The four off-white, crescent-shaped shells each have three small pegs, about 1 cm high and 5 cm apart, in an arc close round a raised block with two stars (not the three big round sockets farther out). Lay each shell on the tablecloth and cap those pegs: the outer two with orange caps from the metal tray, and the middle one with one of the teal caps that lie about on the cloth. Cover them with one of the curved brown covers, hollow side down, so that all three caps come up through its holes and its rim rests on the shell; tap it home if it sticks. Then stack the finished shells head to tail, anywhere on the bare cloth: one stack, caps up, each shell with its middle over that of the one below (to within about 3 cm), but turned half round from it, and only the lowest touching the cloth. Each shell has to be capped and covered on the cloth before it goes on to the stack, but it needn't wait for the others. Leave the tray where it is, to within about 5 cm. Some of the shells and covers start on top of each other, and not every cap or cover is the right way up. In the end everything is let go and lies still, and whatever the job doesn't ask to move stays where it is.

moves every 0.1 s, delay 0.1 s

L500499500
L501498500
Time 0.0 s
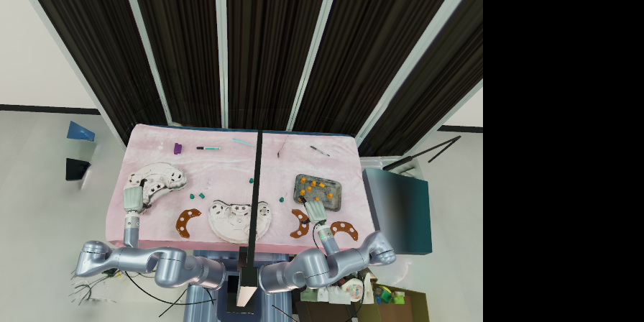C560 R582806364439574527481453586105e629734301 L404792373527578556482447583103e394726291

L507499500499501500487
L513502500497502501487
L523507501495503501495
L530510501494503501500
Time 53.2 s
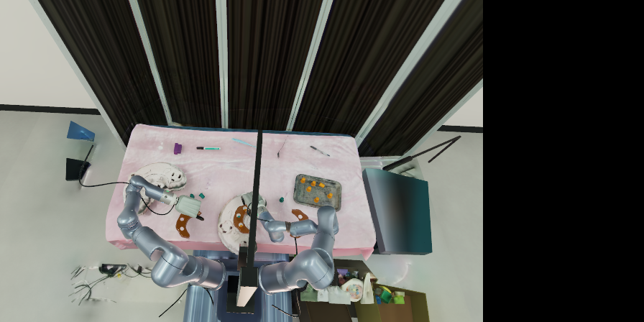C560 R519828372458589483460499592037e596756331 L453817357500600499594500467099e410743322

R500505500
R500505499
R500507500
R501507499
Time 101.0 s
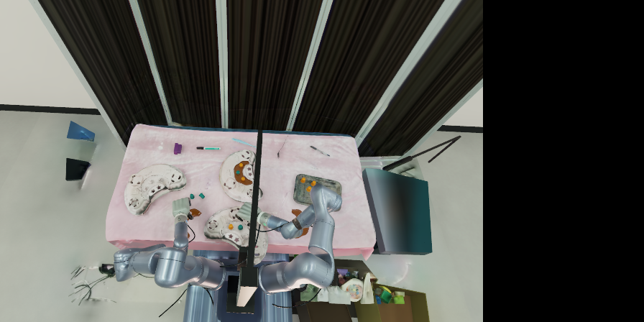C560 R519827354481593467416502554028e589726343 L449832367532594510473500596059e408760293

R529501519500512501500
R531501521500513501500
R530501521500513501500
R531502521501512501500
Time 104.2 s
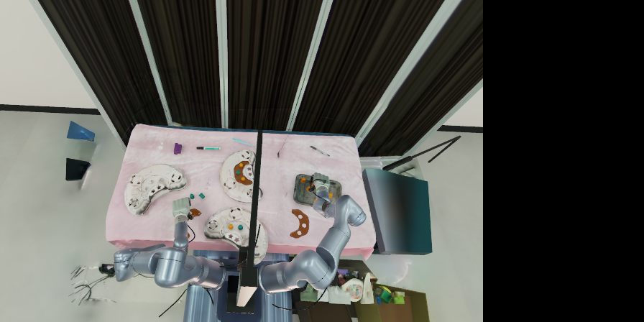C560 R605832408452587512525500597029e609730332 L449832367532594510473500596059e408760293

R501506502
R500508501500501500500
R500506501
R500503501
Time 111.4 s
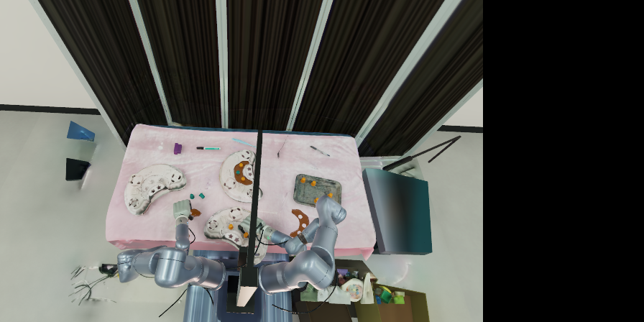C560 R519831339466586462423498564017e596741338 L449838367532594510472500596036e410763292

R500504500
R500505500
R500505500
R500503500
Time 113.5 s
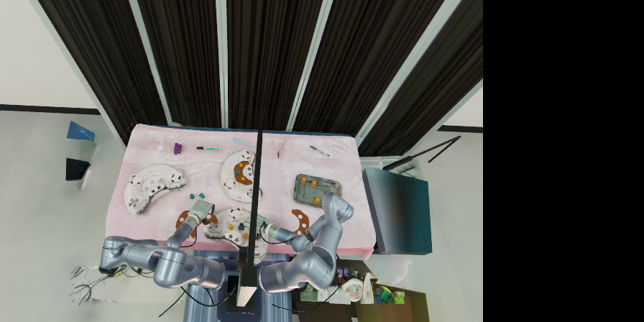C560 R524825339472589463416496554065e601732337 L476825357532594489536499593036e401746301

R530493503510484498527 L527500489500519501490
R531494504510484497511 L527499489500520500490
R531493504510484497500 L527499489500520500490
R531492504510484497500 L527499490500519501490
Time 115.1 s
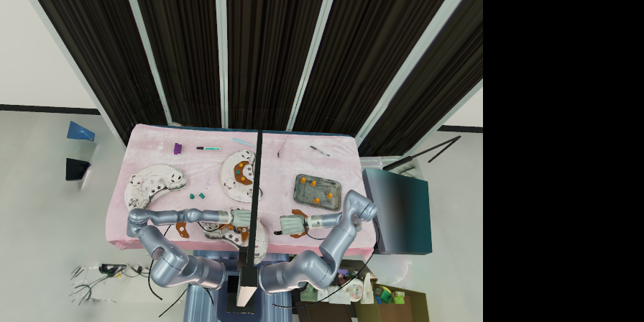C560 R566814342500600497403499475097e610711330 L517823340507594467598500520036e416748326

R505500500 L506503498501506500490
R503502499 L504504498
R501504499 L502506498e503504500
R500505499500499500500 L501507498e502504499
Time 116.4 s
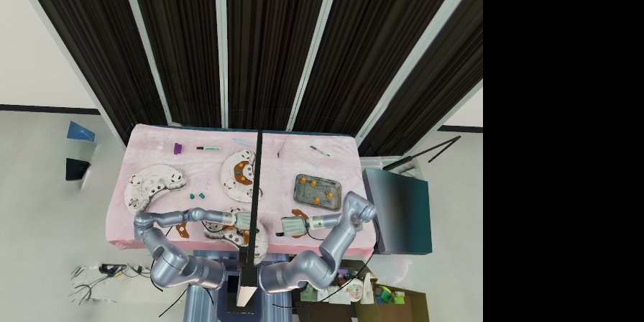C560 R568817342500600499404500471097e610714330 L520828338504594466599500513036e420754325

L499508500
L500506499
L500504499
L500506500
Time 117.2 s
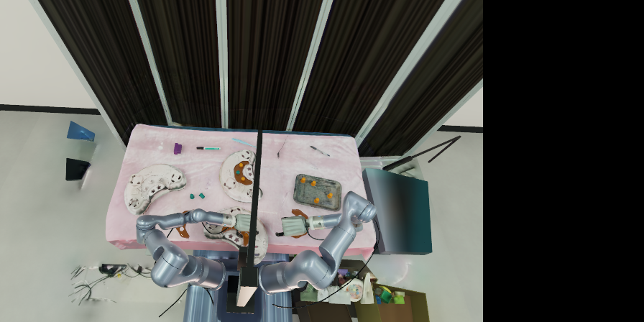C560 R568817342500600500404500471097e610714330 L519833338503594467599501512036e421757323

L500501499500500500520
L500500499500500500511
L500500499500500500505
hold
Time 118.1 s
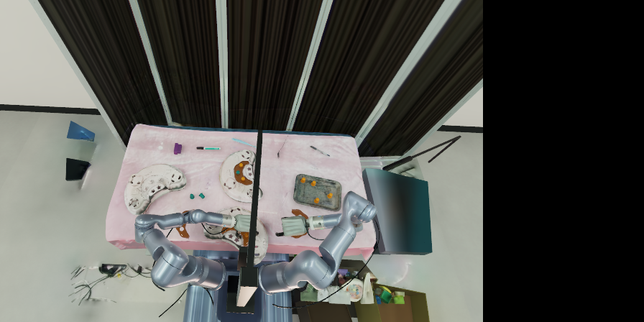C560 R568817342500600500404500471097e610714330 L519829337504594466599501513045e420755324

L482488510502493500500
L474495512502489501540
L470497513502488501540
L467499515502487500524
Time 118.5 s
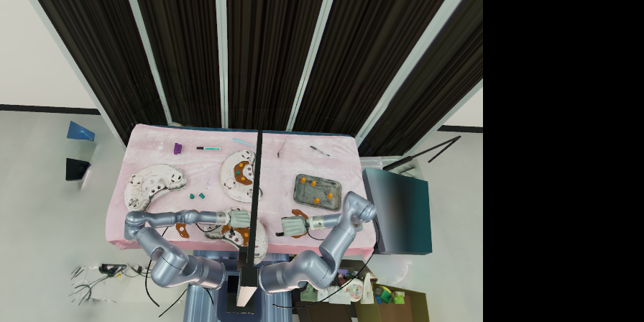C560 R568817342500600500404500471097e610714330 L512824341507595468597501525073e413747322

L467498515502486500511
L467498515501486500506
L467498515502487500500
L467498514502487500500
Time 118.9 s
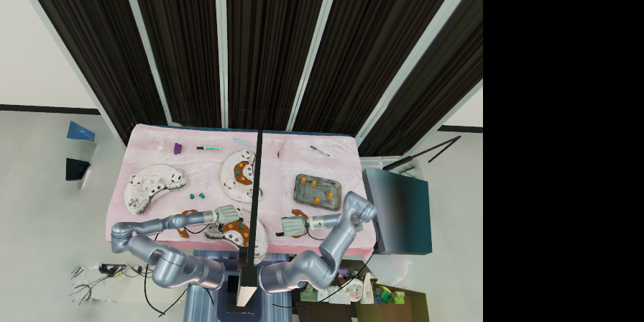C560 R568817342500600500404500471098e610714330 L498824347513595473590500543088e405746311

L468498513501487500500e489496473
L468498514501486501500e491496474
L469497514500485499500
L466498517506489503500
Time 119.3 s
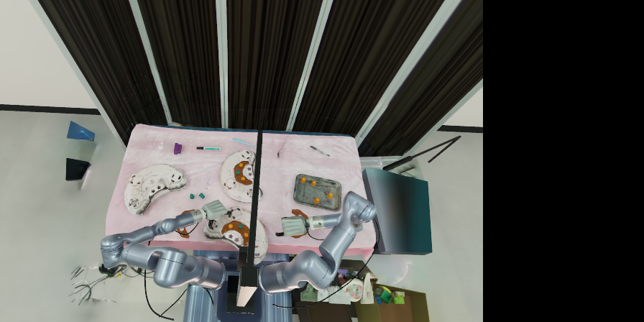C560 R568817342500600500404500471098e610714330 L485823353519595476580499560088e400745299

L467499513502487500500e496498477
L468498514502487500500
L470497513498484497500
L468498514501486500500
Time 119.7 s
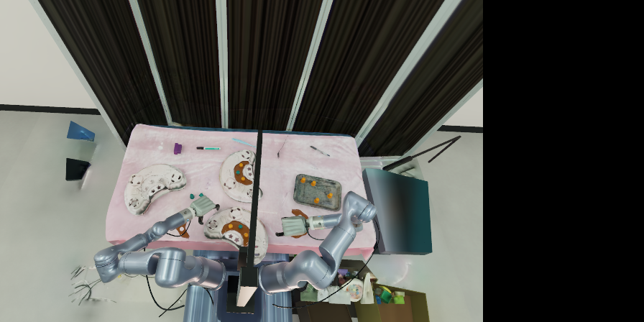C560 R568817342500600500404500471098e610714330 L472822359521596484568497573088e399745288

L466498515502486500500
L467498514502486500500
L468498515502486500500
R500499500 L468498515501487500500
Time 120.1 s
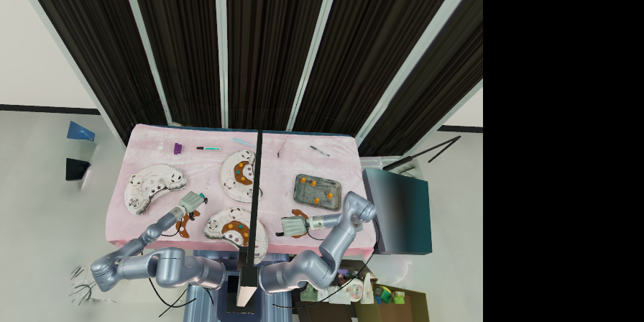C560 R568817342500600500404500471098e610714330 L459821365523597491552495585088e398745282

R499497500 L466498515501486500500e497492498
R490498498503496500500 L467497515502486500500
R481500496505493500500 L466498514503488502500
R472503494506490500500 L467498514502487501500
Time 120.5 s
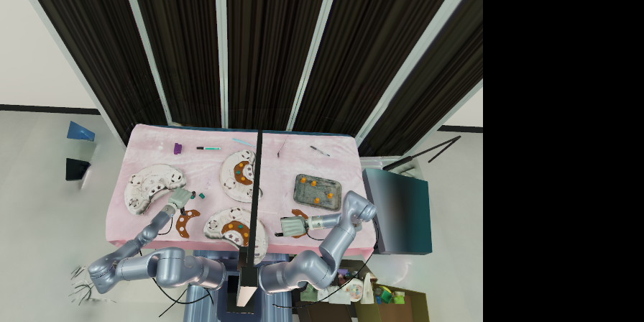C560 R565816342500600503405501468098e609713331 L446820371525597497535493593088e398743281

R467504493507488499500 L466498515501486501500e497492507
R465505491507487500500 L468498514501487500500
R465505491507487500500 L468498514502487500500
R465505491507488500500 L468498515502487500500e498495510
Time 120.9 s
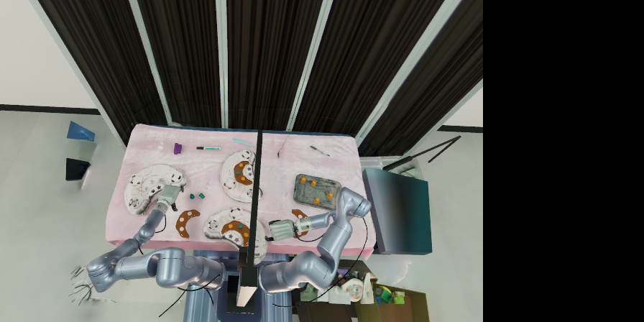C560 R553818340499599514412506452098e605713334 L433820377524597504517492598088e397741282

R465504492507488500500 L469498515502487500500e498494513
R466505492508488499500 L468497515502487501500
R465505492508488500500 L468497515502486500500
R465505492507488500500 L468497515502487500500
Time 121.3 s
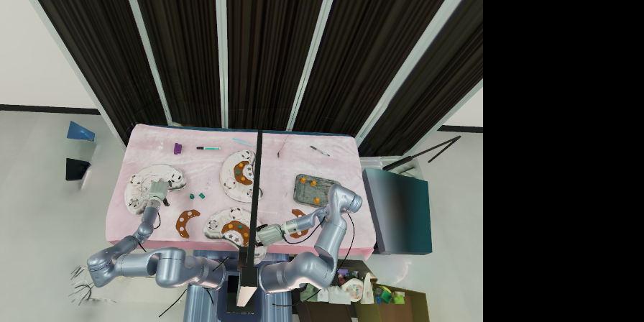C560 R539820337496596526422514439098e599714338 L420819383523597511497489599088e397740286

R466505492507487500500 L469498515501487500500
R467504492507488500500 L471498515502487500500
R471504493507490499500 L475498513502489500500
R478503494505493499500 L481499509501492500500
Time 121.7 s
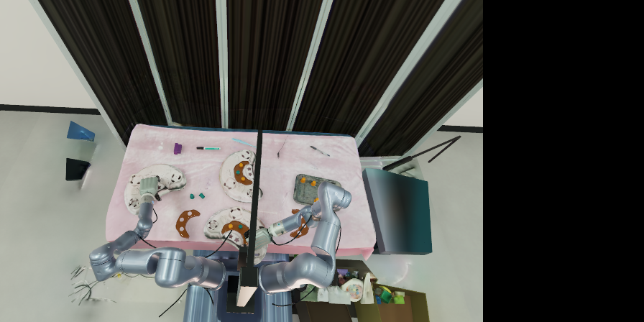C560 R525822335491593536434521428098e592716342 L407818389520596517479487597088e397740290

R483503495503494500500 L487499508501494500500
R485504496503494500500 L490500507501495500500
R487504497503495500500 L491500506501496500500
R490503497502496499500 L493500505
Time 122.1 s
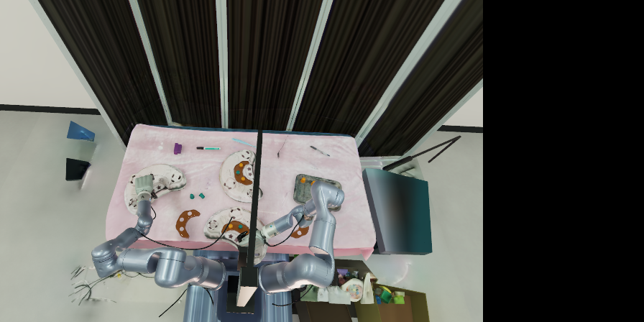C560 R518823334488591540441525424098e587717344 L401818391518596520471486595088e398741292

R492503499502497499500 L495500504500498500500
R494504500 L498503503
R497507500 L499505502
R499508500 L500507501
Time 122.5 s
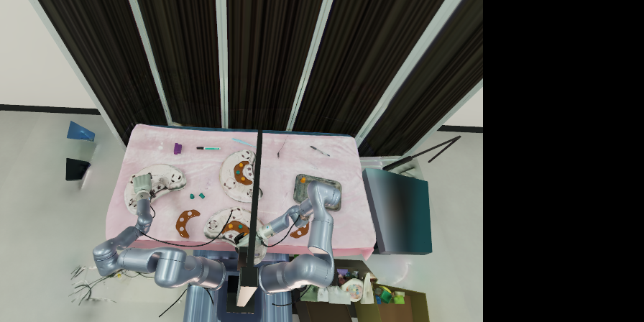C560 R515824333487590542444528422098e584719344 L399819392517596521468485594088e398742293

R499508500 L501507501500499500500
R500505500 L501504501
L501501502
hold
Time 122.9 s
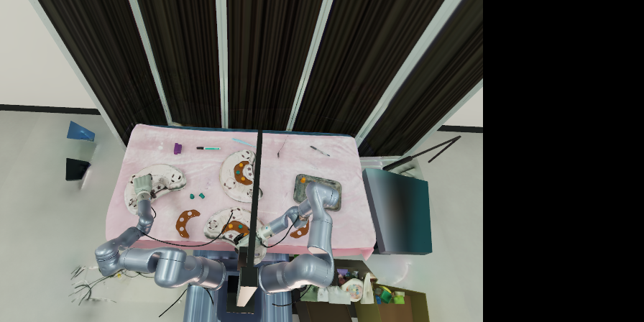C560 R515826333487590542444528422098e584721345 L399821393517596521467485593088e399744294

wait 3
R500508500
R500516500
R501520499
R501520499
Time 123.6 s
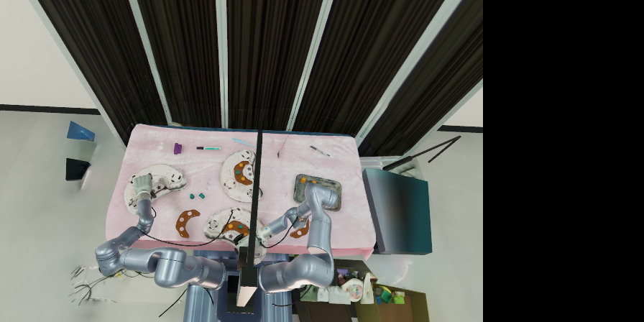C560 R515831333487590542443528422098e583724345 L399821393517596521467485593088e399744294

R500512498500499500489
R500505498500499500489
R500502498500499500490
R501503499500500500495
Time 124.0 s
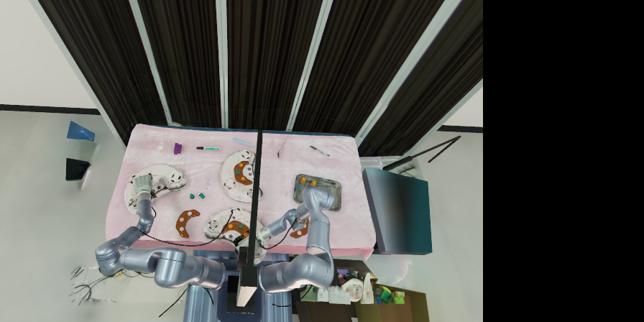C560 R515835333487590542444528422090e583729345 L399821393517596521467485593088e399744294

R501502499500500500492
R500501499500500500493
R500500499500500500485
R500500499500500500486
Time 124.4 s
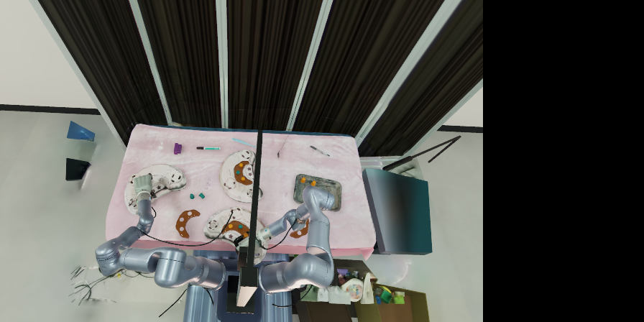C560 R515835333487590542444528422083e583729345 L399821393517596521467485593088e399744294

R500497499500500500486
R500495499
R500483500
R498473500
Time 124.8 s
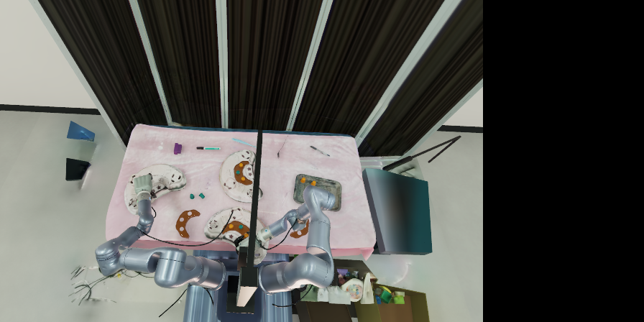C560 R516834333487590542444528422083e583728345 L399821393517596521467485593088e399744294

R497480500
R499493500
R499498500
hold
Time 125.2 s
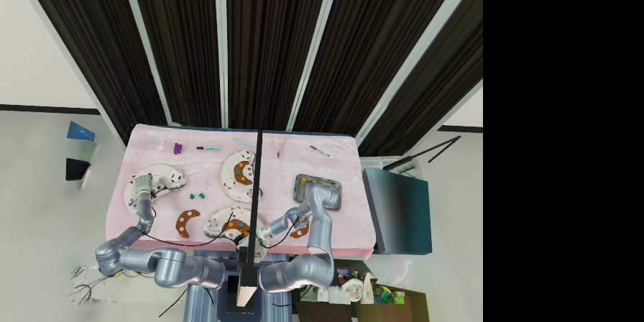C560 R515828333487590542444528422083e584721345 L399821393517596521467485593089e399744294

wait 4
R499484500
R500470501
R499466502
R498470512500503500490
R496473521500506500490
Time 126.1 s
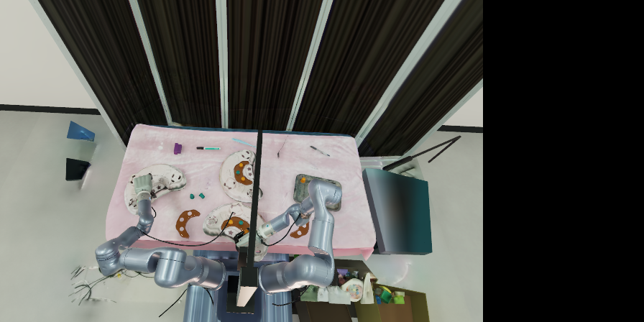C560 R515818334487590542443528423083e584712344 L399821393517596521467485593089e399744294

R498484516501504500490
R496492519501506501490
R495496528501510500490
R494497537502512500490
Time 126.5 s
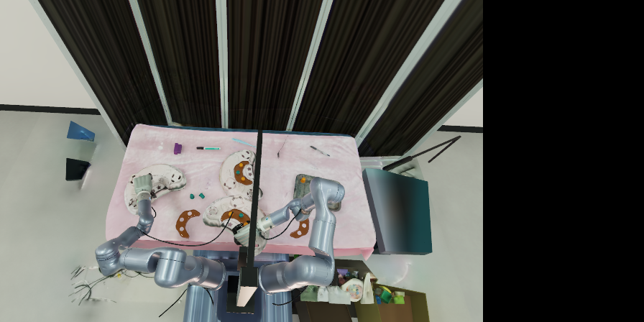C560 R513811341491590543436528428083e583706342 L399821393517596521467485593089e399744294

R495499536501511500490
R494500535501511500490
R494500535501510500490
R494500534501510500490
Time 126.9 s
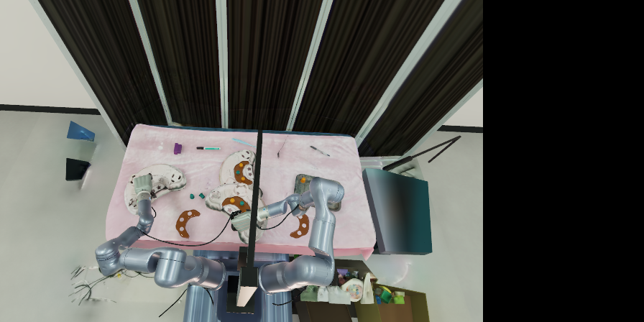C560 R511811356498589545425528440082e583707342 L399821393517596521467485593089e399744294

R493500535501511500490
R493501534501511501490
R493500535501511501490
R495501534501511500490 L500508500
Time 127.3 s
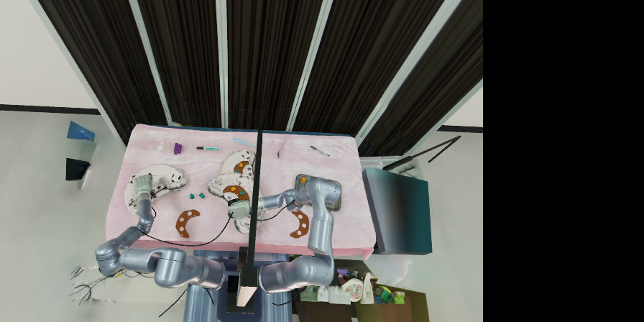C560 R509811370504589545417528452082e581708343 L399821393517596521467485593089e399745294

R494500535501511500490 L499516500
R493500534501511500490 L501520500
R493500534501510500490 L501520500
R494501534500510500490 L502512500500501500488
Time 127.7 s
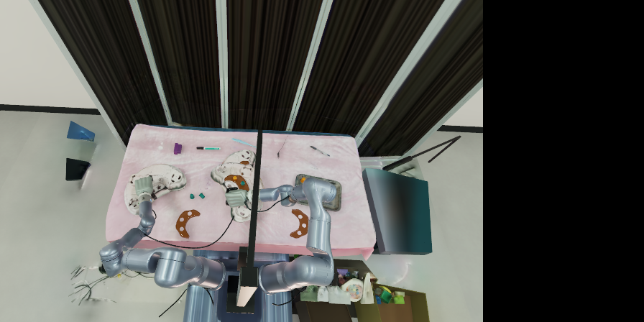C560 R506811384511589544410528467082e578711344 L398827393517596521467485593089e401749294

R494500535501511500490 L502504500500501500488
R494500535502511499490 L500502500500500499492
R493500534501511500490 L499503500
R493501534501511500490 L500502500500500500490
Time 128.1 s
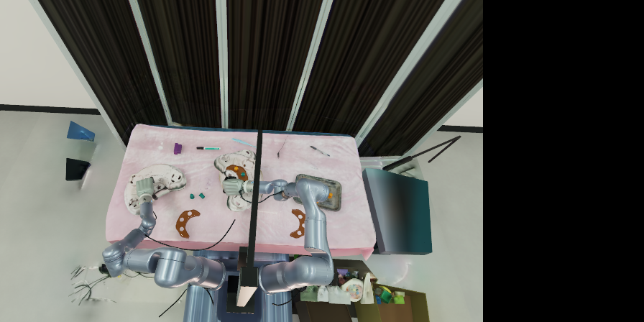C560 R504811398518589543406528481082e572714346 L399830393517596521467486593079e402751294

R494502534501510500490 L501500500500500500491
R495509529501509500490 L501499500500500500479
R497516525502507499490 L500499500500500500482
R499524512500504499490 L500497500501500500483
